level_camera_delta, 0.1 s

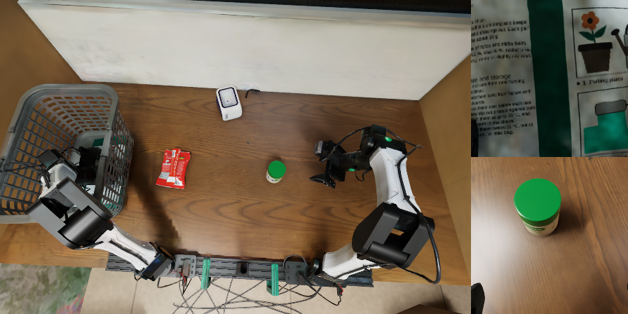R 288 744 294, -62 76 19, 29 0 96, 97. L -486 864 302, 6 92 39, 100 -7 -1, 97. Camera 908, 2 92 40, 100 -2 0

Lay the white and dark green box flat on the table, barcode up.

R500500500500500500499 L507504503499500498501
